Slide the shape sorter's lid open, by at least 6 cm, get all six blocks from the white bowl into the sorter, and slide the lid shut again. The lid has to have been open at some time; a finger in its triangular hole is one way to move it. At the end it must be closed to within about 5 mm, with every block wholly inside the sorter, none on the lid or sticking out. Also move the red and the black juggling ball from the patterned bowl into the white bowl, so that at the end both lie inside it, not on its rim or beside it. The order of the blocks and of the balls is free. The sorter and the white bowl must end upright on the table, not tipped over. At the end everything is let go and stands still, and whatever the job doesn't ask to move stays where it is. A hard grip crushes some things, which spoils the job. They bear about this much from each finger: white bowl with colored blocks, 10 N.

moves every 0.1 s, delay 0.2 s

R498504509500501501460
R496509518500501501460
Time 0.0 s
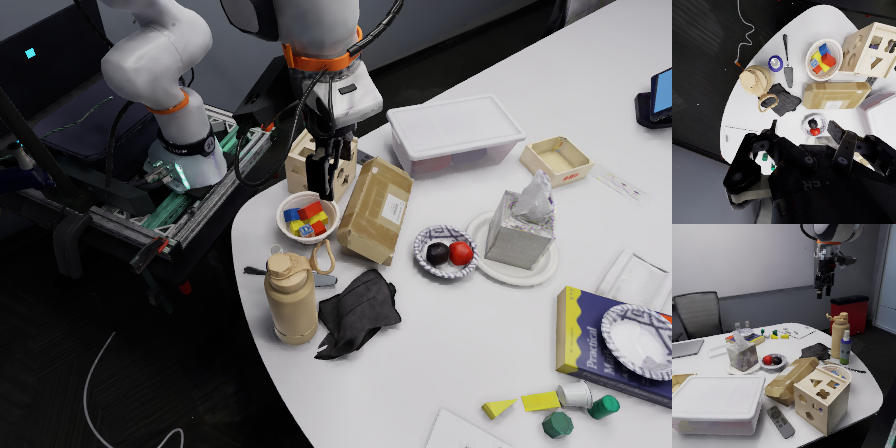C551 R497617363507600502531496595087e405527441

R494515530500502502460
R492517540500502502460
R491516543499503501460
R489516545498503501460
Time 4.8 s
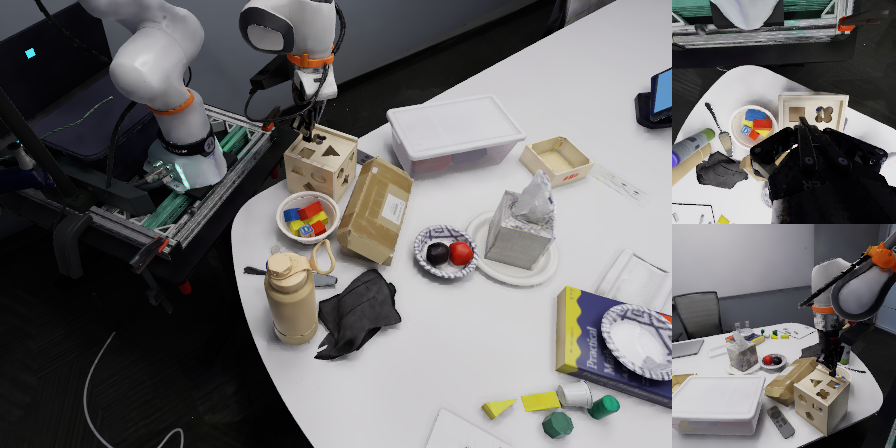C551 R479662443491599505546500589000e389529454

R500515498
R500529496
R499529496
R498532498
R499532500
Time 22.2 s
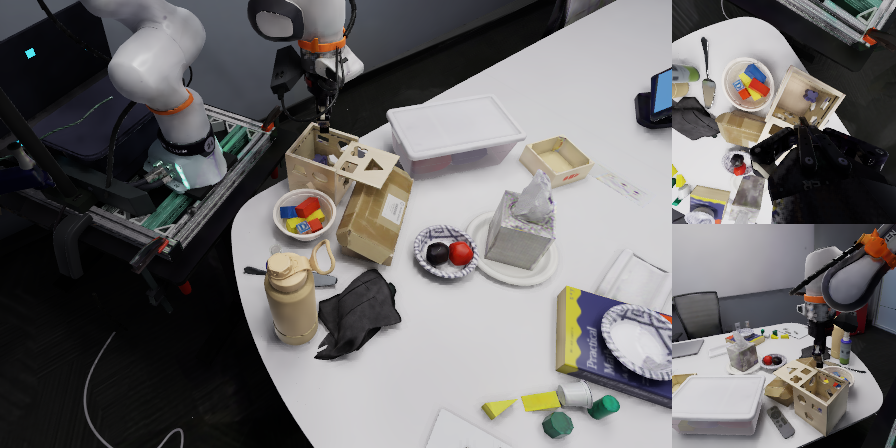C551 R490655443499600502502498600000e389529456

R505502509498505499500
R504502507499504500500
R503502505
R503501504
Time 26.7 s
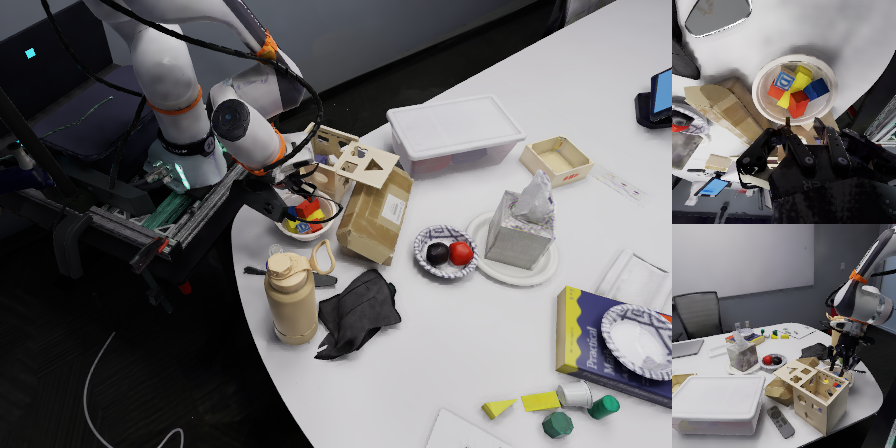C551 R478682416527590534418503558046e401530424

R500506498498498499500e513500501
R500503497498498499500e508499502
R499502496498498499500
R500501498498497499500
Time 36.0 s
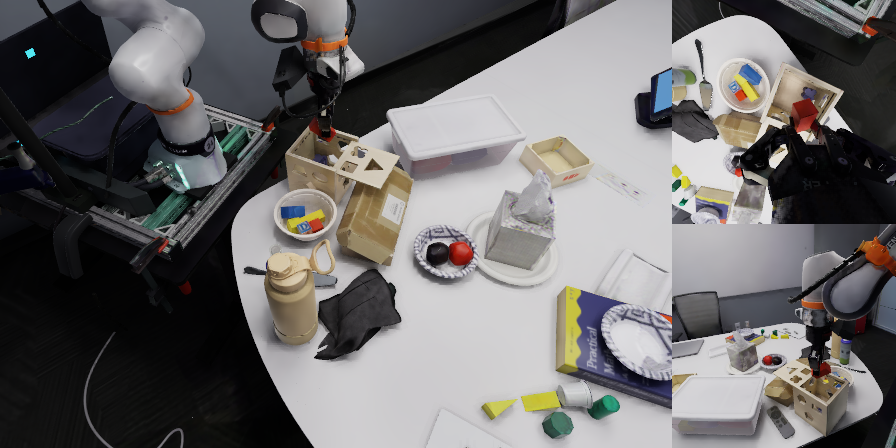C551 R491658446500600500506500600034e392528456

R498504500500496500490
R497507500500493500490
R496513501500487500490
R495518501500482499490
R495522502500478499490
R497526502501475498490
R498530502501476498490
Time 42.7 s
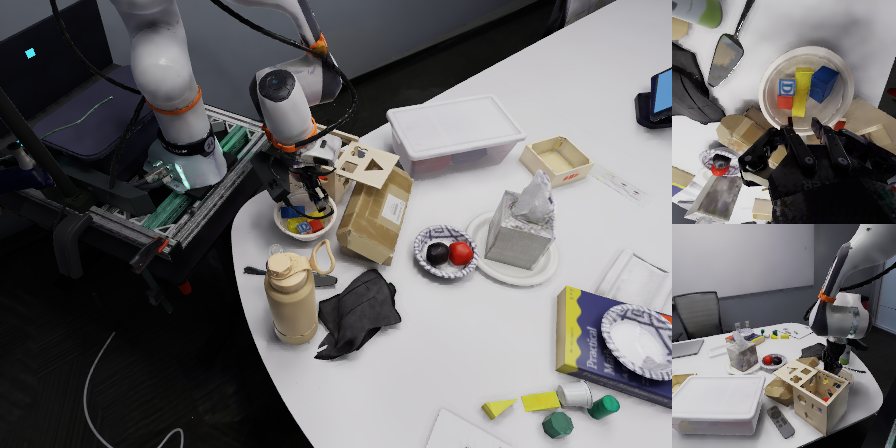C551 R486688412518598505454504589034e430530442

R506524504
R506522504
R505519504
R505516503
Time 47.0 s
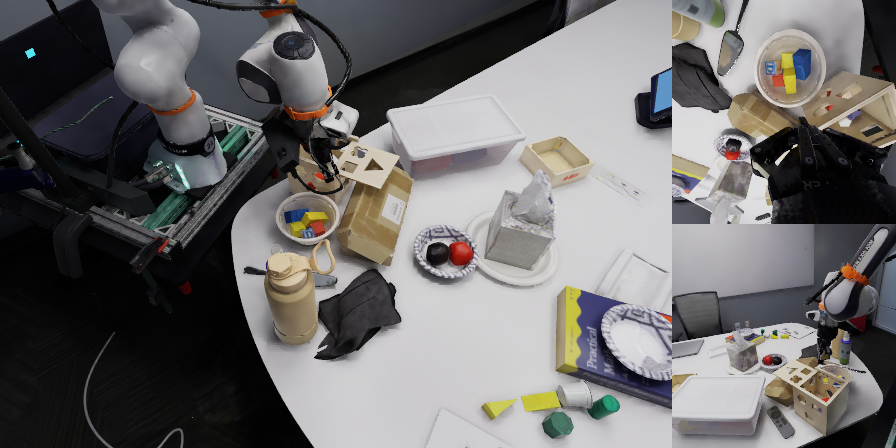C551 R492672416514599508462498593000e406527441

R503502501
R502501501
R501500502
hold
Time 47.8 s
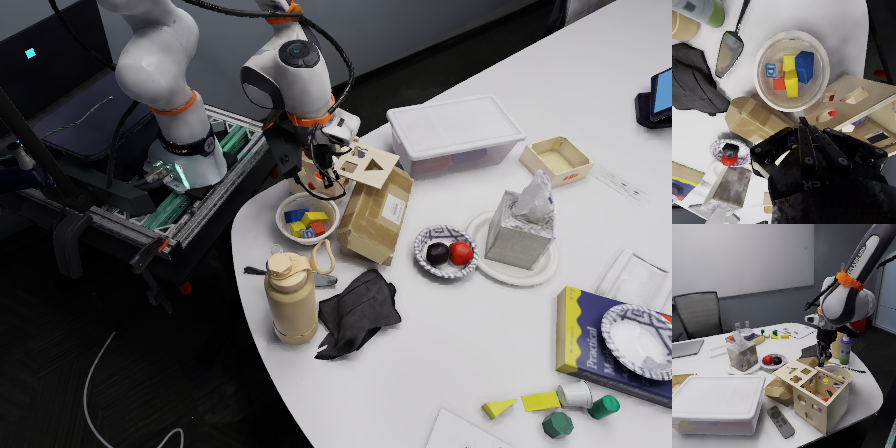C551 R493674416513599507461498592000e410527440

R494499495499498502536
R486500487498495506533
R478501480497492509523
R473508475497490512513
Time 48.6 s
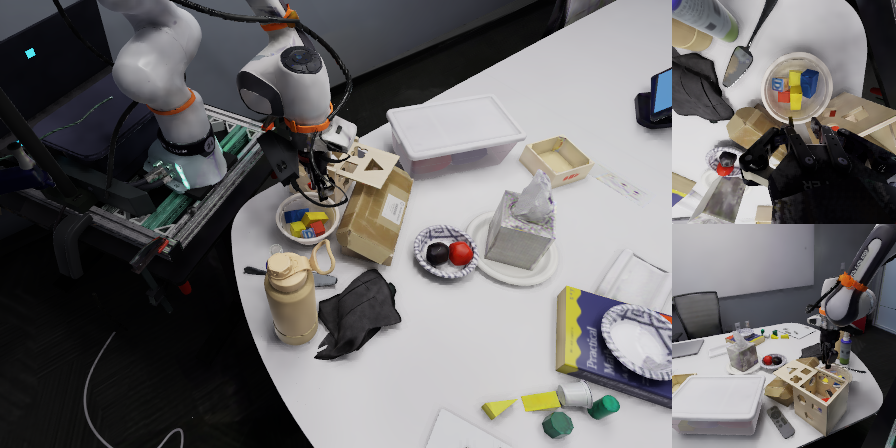C551 R486677410503600505454497589037e413527439

R488516489499495507500
R490513490499496505500
R492511490499496504500
R494509491499496503500
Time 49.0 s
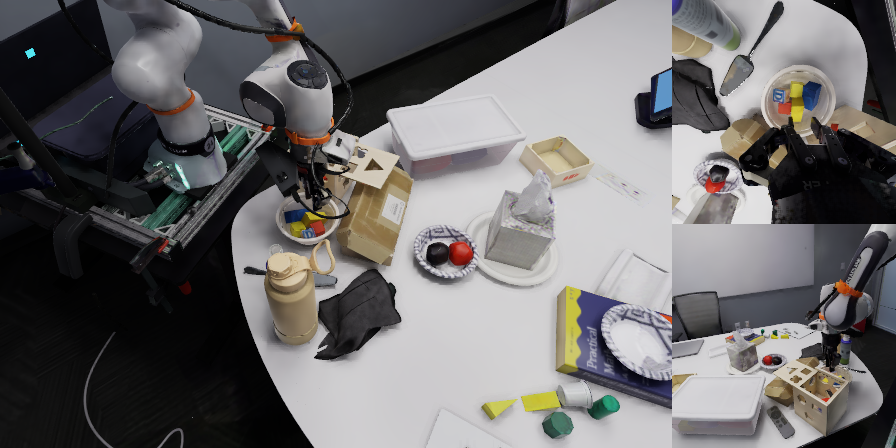C551 R483682408497600505451495587037e419528438

R496509492499497502500
R497509493499497501500
R497508494
R497505495
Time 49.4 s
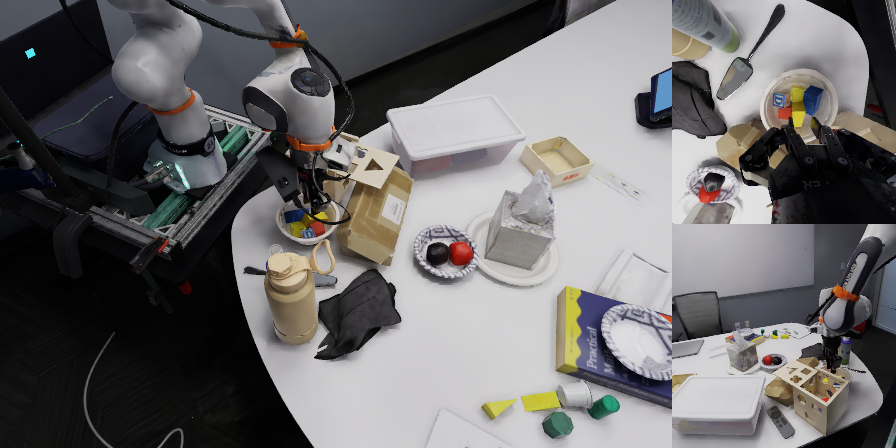C551 R482684407495600504450494587037e422528437

R498503496
R499501496
R499500497
R499499497
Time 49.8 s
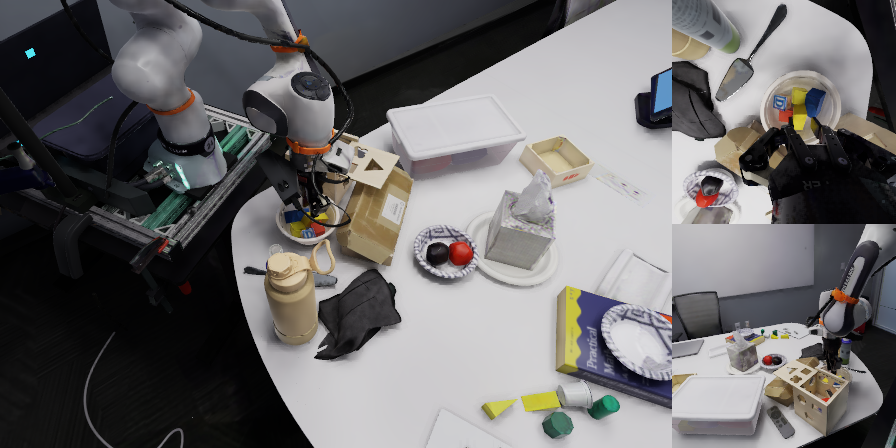C551 R482686407495600503450494586037e424529437

R499499497
R499499498
hold
hold
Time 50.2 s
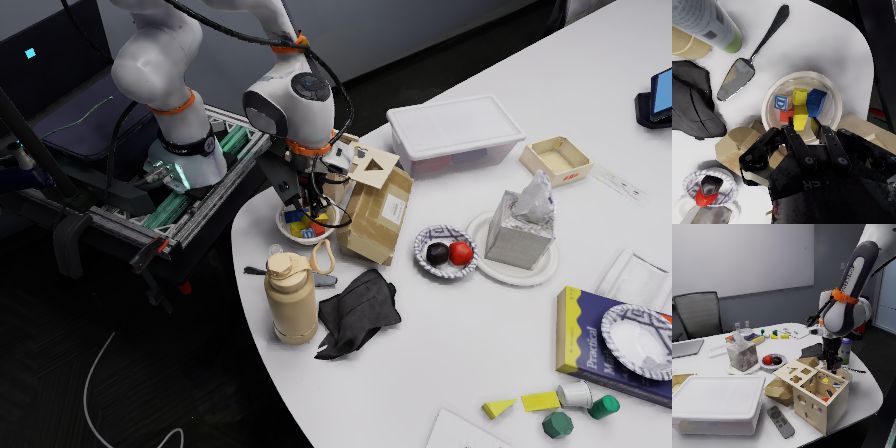C551 R482686406495600503449495586037e424529437

hold
R500500502
hold
hold
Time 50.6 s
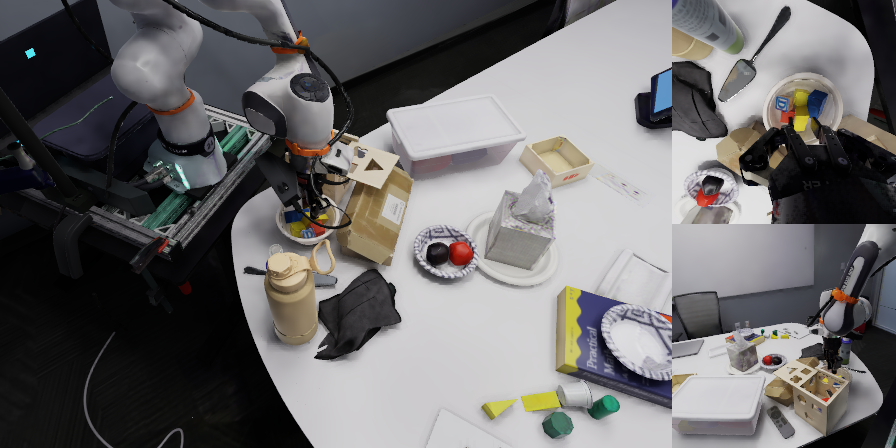C551 R482686406495600503448495586037e424529437

hold
hold
R499501502501501499500
R499503504502502498500
R498508504501502498500
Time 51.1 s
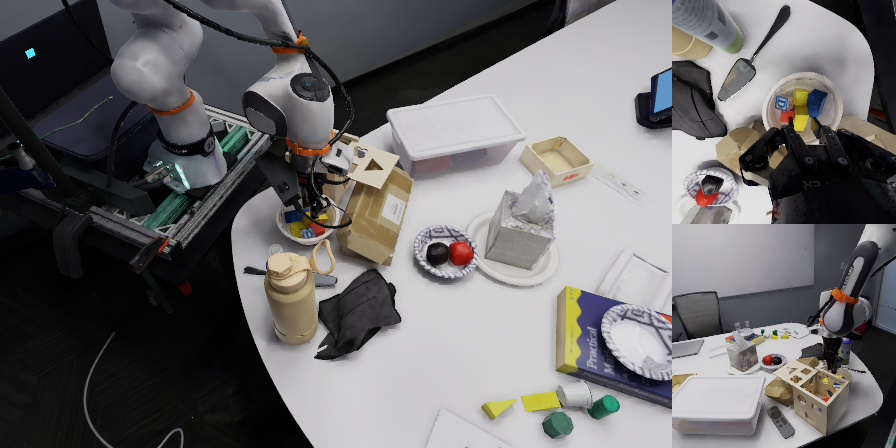C551 R482686406495600504449494586037e425529437

R497513504
R497517503
R498518502
R499516501
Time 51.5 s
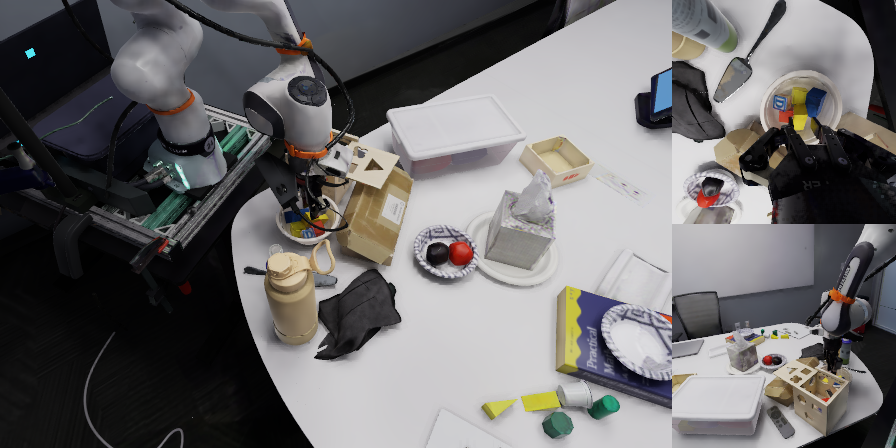C551 R482688407496600506451493587037e427530437

R499514500
R500512500
R501512499
R502509498
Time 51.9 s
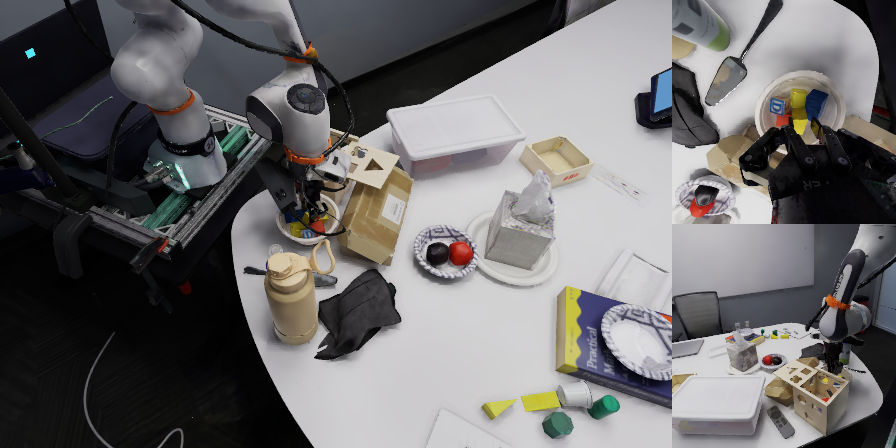C551 R481692408496600506451493587037e431531436

R502505497
R502502496
R503500496499499499463
R502500496499499499463
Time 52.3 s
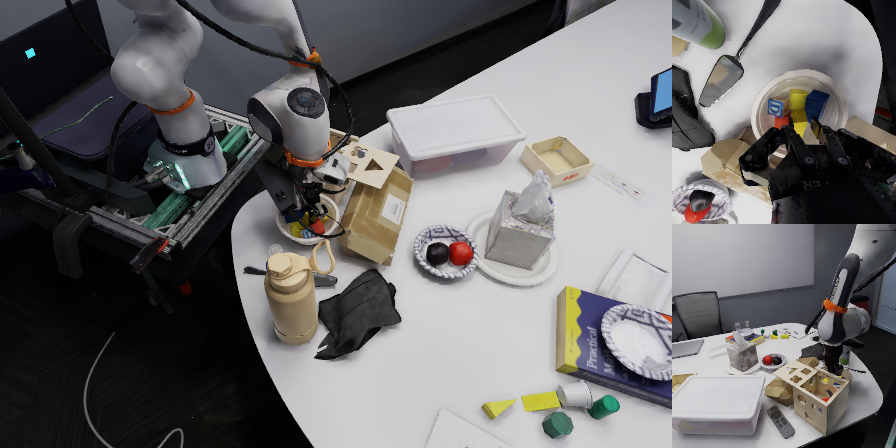C551 R481694408496600506451493587037e434532436

R502500496499500499467
R501500497499500499475
R501500497499500499475
R501500497499500499475
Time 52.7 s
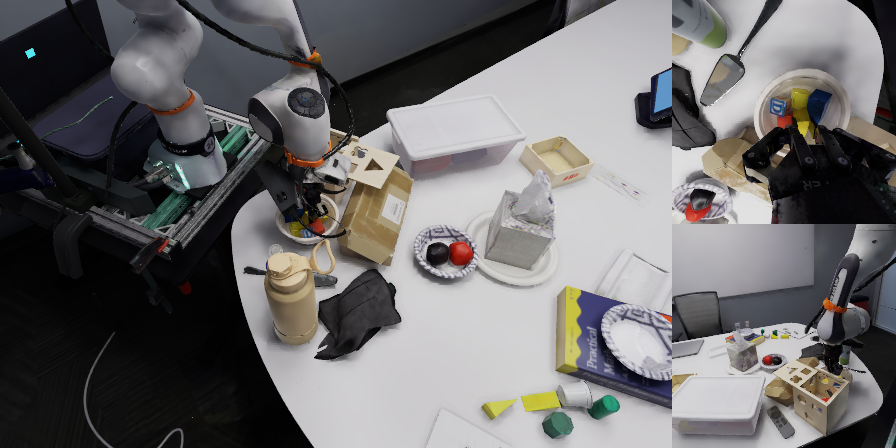C551 R481694408496600506450493587025e434532436

R501500497
R500500498
hold
hold
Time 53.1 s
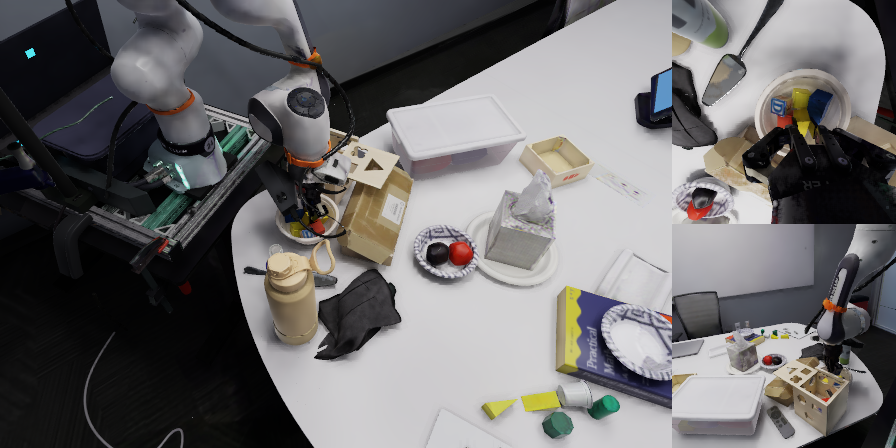C551 R481694407497600505450494587025e434532436

hold
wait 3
R499490500
R499479500
R499464501
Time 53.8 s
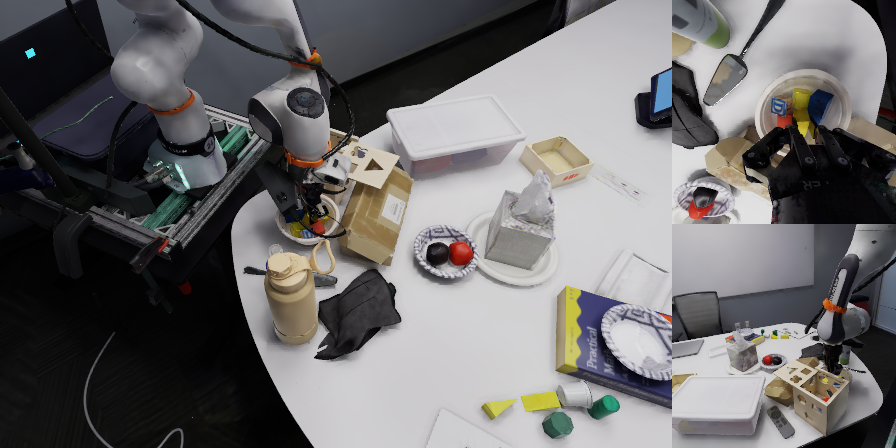C551 R481694407497600505450494587025e433531436

R499450506
R500437515501506500490
R499429521500511500490
R498422527499516500490
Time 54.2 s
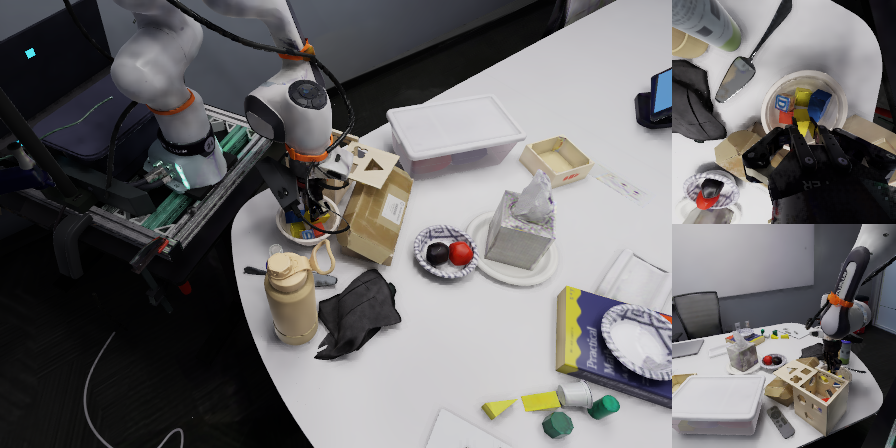C551 R483685406497600504450495587025e423529438

R497419531498520500490
R496423531497520500490
R494429528497520501490
R494448530496518501490
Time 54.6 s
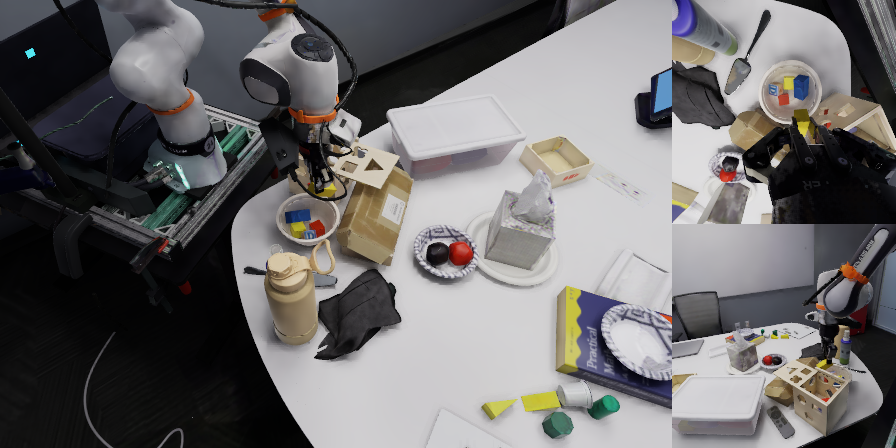C551 R487665414499600506465494594025e402527443

R496464533496518502490
R499482540497517502490
R500495546498517503490
R501501547499516503490
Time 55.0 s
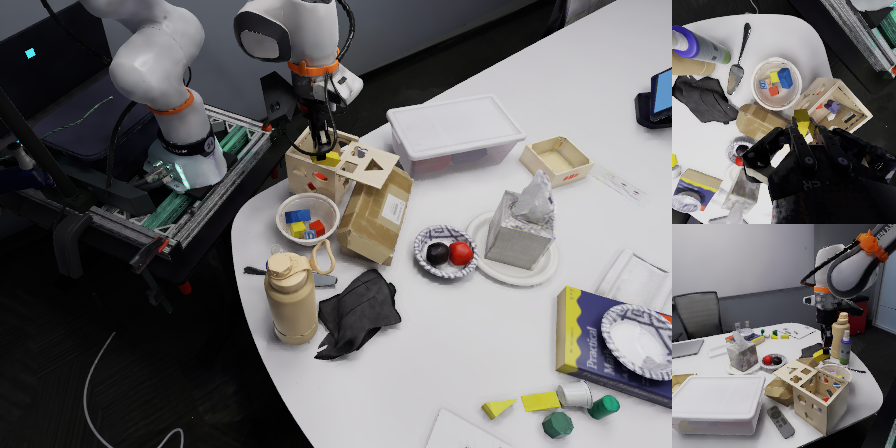C551 R488652423501600503481498598025e388529449

R499502537499512502490
R500502532499511502490
R501502527499510501490
R502502525499509501490
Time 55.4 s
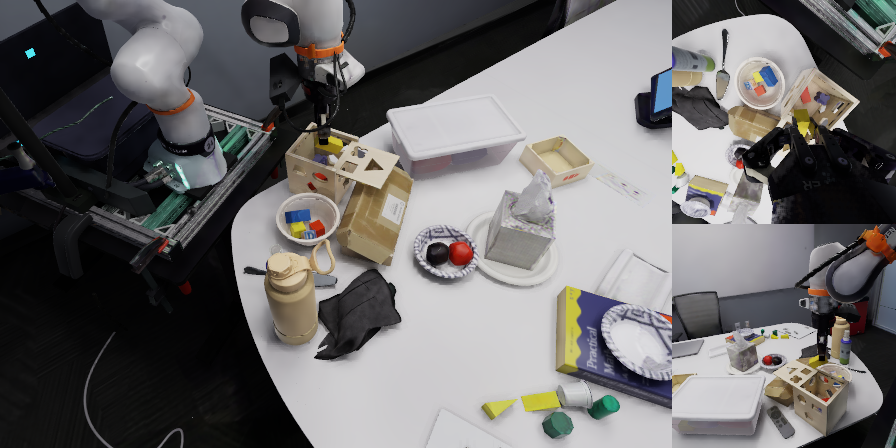C551 R489653435500600502493498600025e387529451

R503503523499508501490
R503503520499507500490
R502503516499506500490
R502503514499505500490
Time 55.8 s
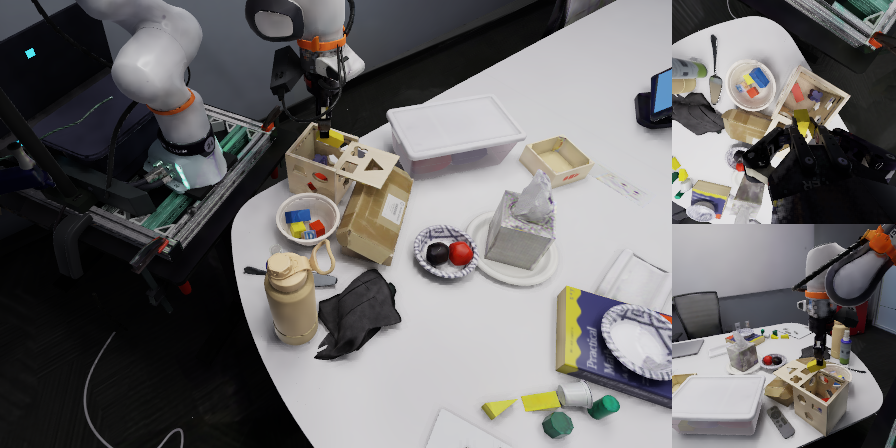C551 R490653440500600501500499600025e388529452

R501502514500505501490
R501502514500505501490
R502502515500505501490
R502502514499505500490
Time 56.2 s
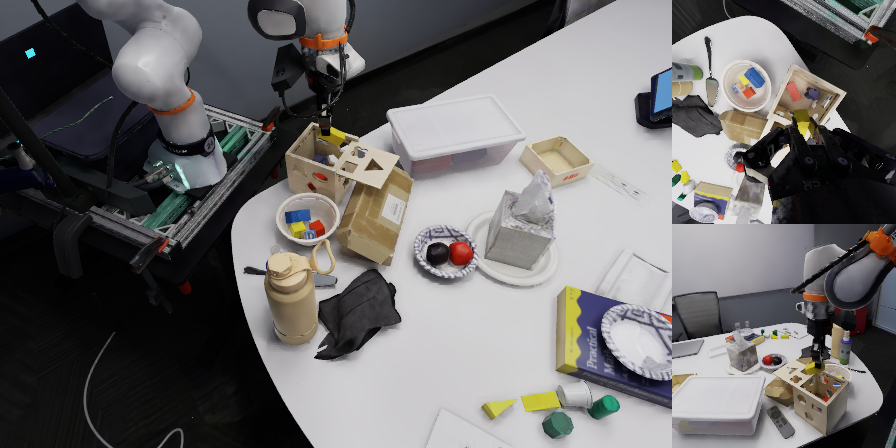C551 R491654443500600501503499600025e388529452

R502501511499504500490
R501500509499503500490
R501500507
R500500506
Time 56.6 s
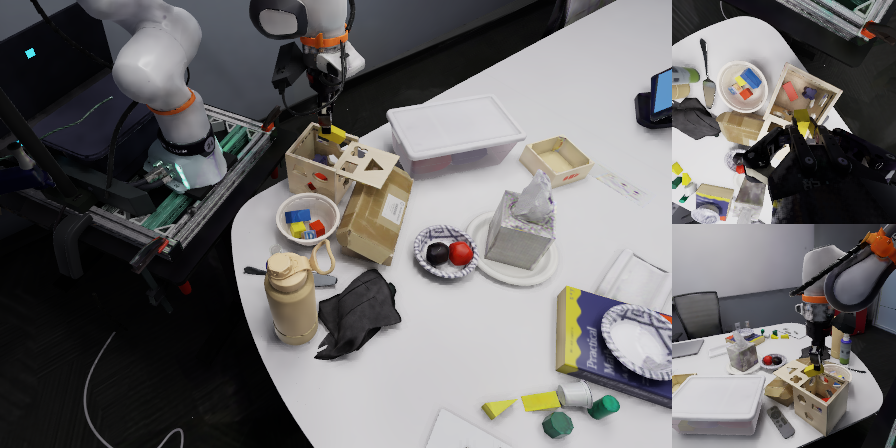C551 R491655445500600501505499600025e389529452

R500500506
R500500506
R500500505
R500499503
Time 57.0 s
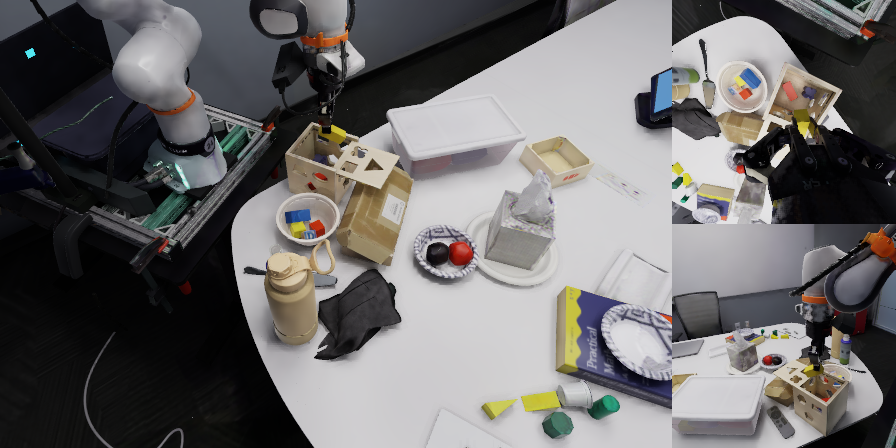C551 R491655445500600501506499600025e389529452

hold
hold
hold
hold
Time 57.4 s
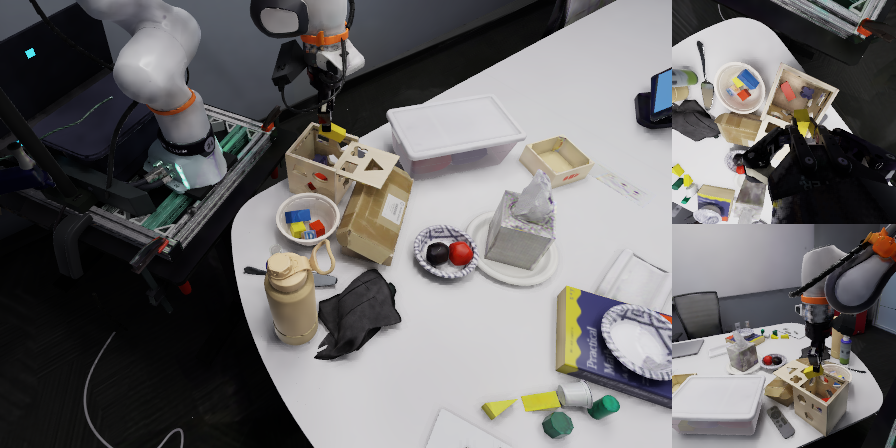C551 R491655447500600501507499600025e389528452

R499502499500496501490
R499505500500493501490
R497512500500485501490
R497517501500480500490
R496522500500475500490
R495525499500473500490
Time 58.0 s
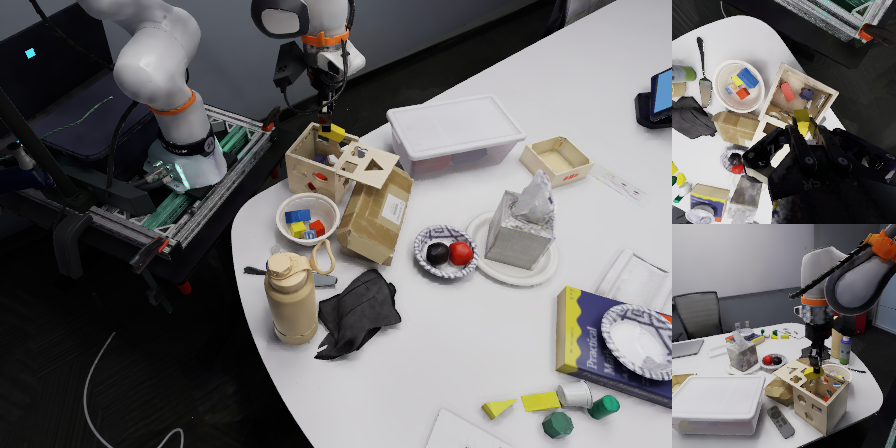C551 R491656448500600501500499600025e390528452

R494529498499475500490
R495532497499478500490
R496539497499485500490
R497546496500490500490
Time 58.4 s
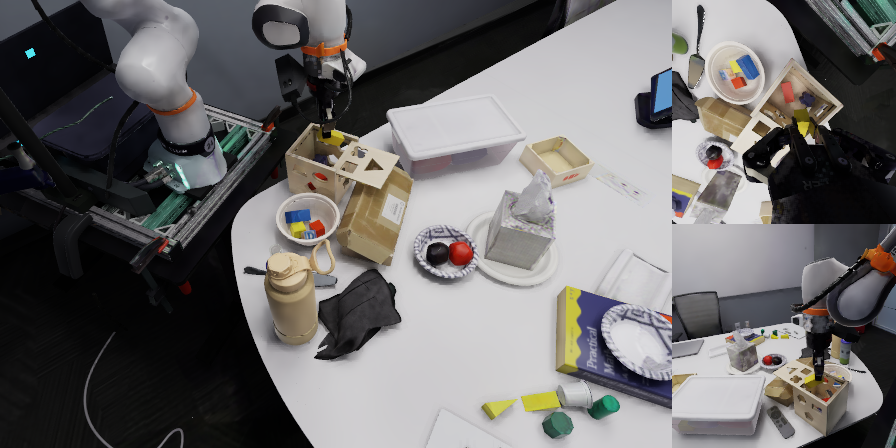C551 R490662449499600501478499597025e396527450

R498540496500494500490
R498541495500496501490
R499541495500496500490
R499540495500497500490
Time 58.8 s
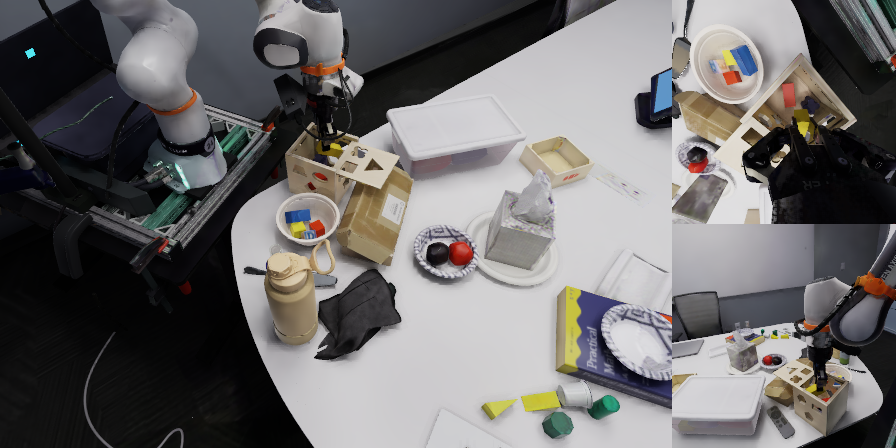C551 R489675449500600500470499595025e409527449

R498539494500497500490
R498528494
R499517493
R501507493
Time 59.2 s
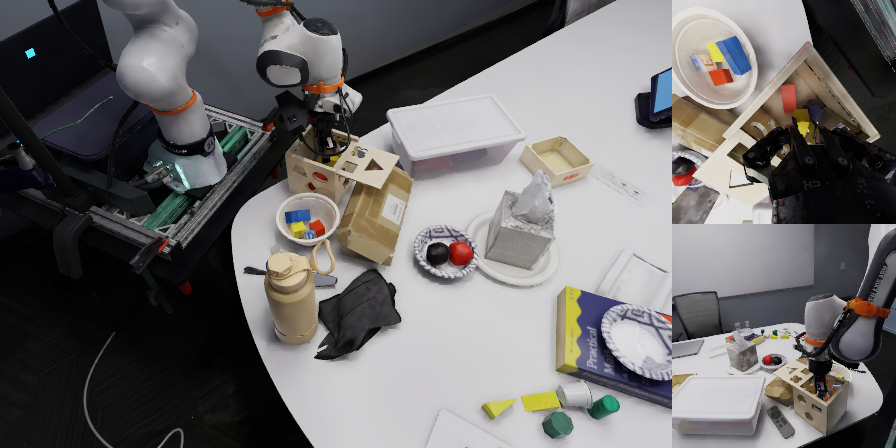C551 R489684450500600501469499595025e420528448

R503500493
R504497493499498499514
R503497493499498499507
R502496494499498500507
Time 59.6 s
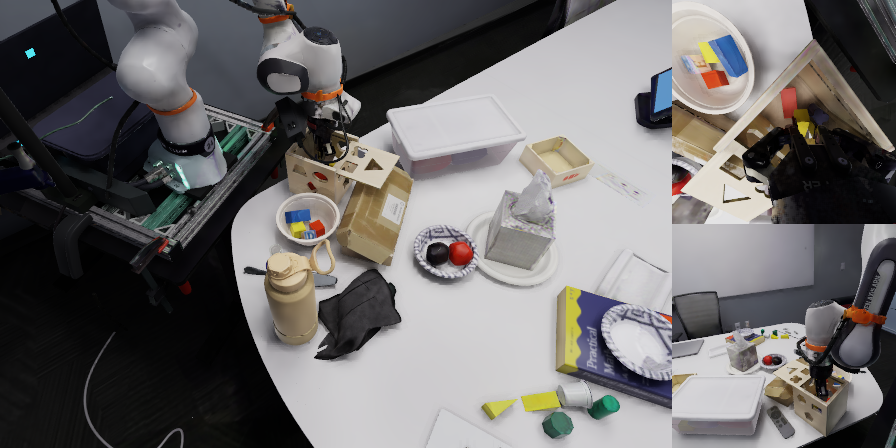C551 R489687449499600501469499595025e425529447

R501494495
R500485495
R499476495
R498458495500498499506
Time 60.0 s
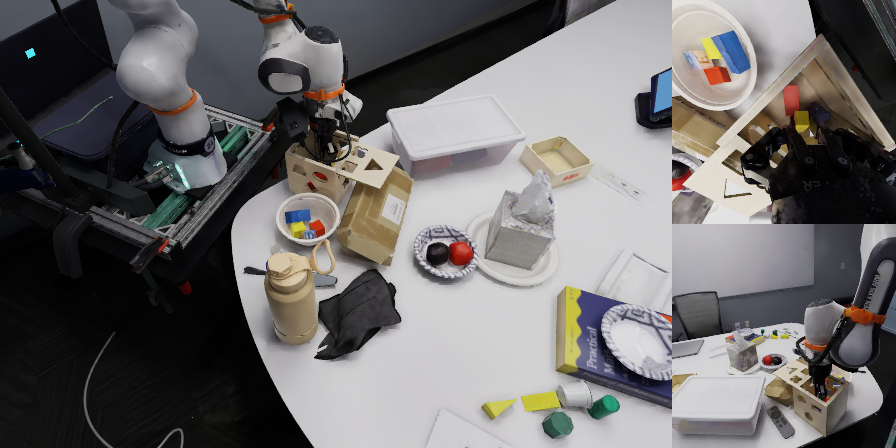C551 R490687449500600501468499595032e424528447

R496442495500497498506
R494437491500496497500
R491437489501496496500
R486452477501495496500
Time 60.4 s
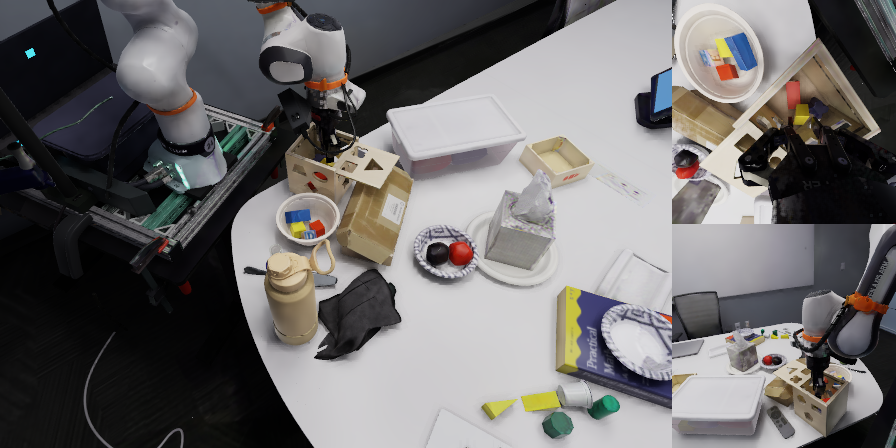C551 R492676448501600500466501594038e413527448

R482467467502495496500
R480483472502496498500
R480492465501496498500
R481497461500496498500
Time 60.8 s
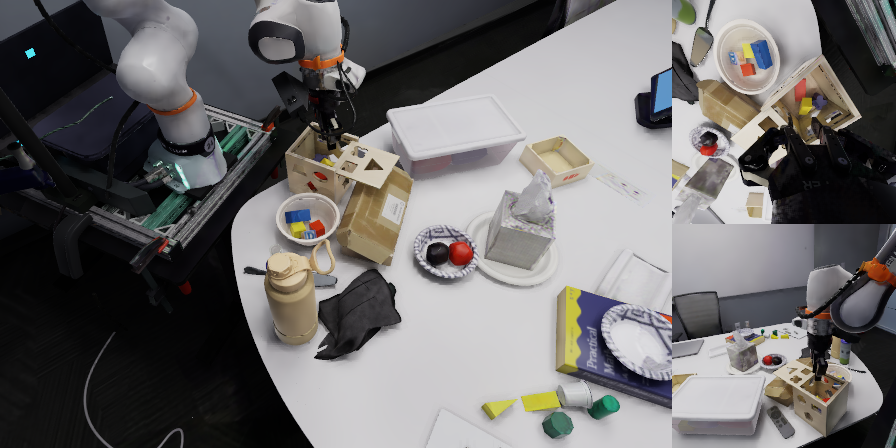C551 R492664442506600500463502593038e397527448

R482498455500495498500
R483499450500495497500
R484499449500495496500
R485500451500495495500
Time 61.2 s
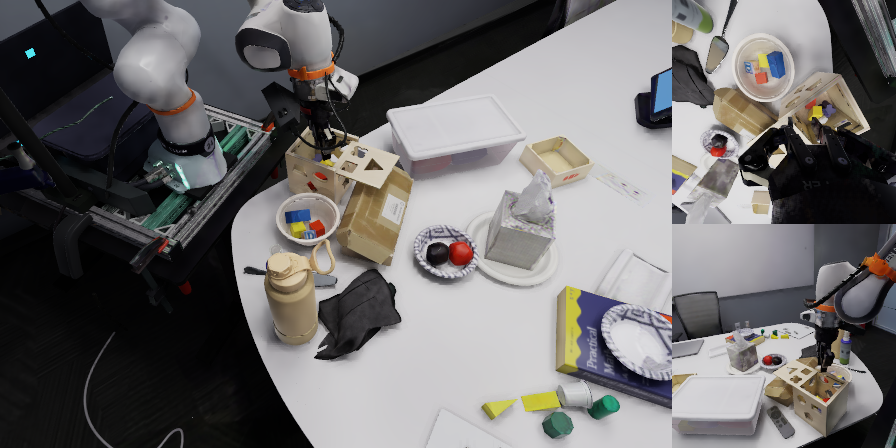C551 R489664429508600502461501592038e392528447

R486509454499495495500
R487517457499494495500
R489520467499495496500
R491531473499495497500
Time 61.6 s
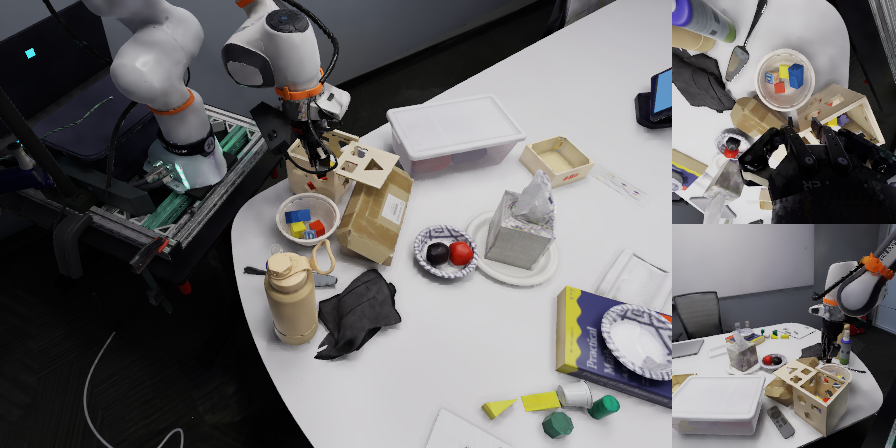C551 R487664417512599503458503591038e392528445

R493538478499495497500
R494541483499495497500
R495534489500496499500
R497531492500497500500
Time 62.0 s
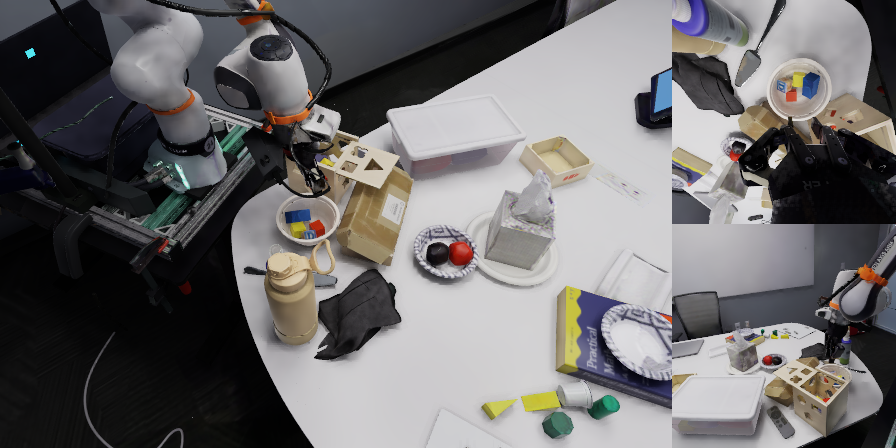C551 R485671408516599502455505589038e399527440

R500526494
R502523494499498499500
R503520493
R502517492498498500500
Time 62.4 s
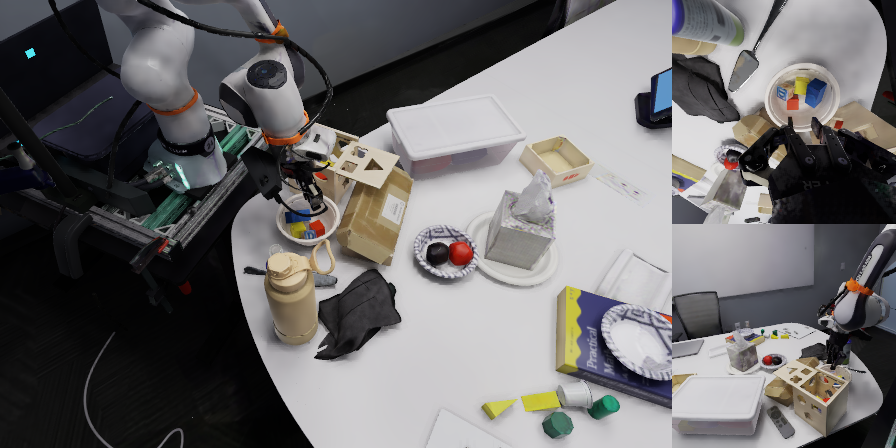C551 R484681407518598504453504588038e412528435

R502512491498498500500
R502510491497498500500
R502509492497498500500
R501509493
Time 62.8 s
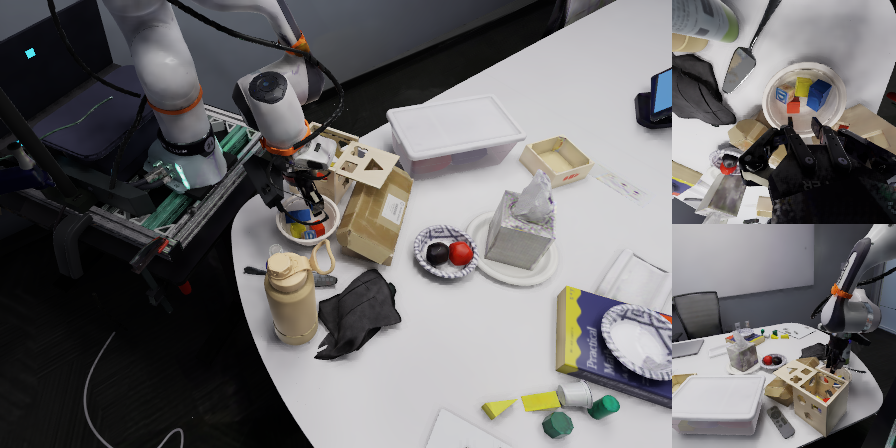C551 R484685407518598505453504588038e421528436

R501510494
R501508495
R501506496
R502504499
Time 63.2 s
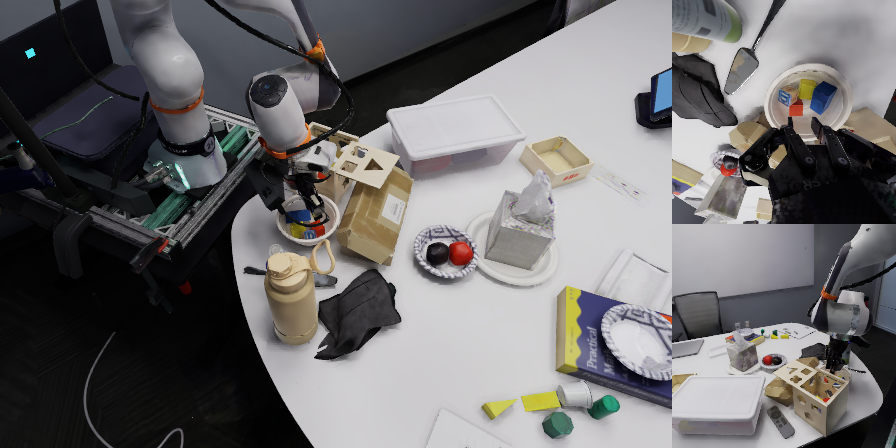C551 R484687405518598502452507588038e428530441

R501502501
R501502503
R501501503
R501501502
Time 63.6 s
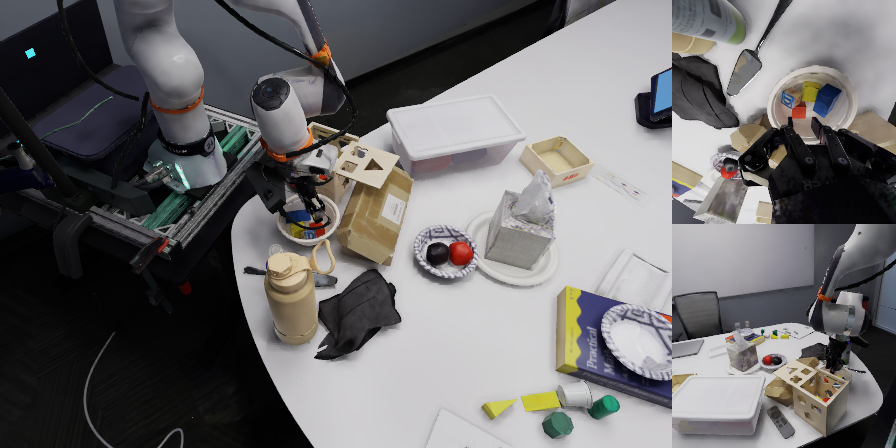C551 R485688404517598502452507587038e431530443

hold
hold
hold
hold
